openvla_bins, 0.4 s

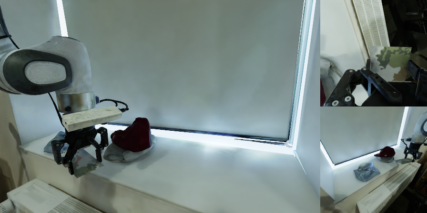R -216 174 461, 4 98 21, -69 18 -70, 75. Camera 339, -5 -98 -21

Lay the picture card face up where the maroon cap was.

158 109 125 127 128 128 185
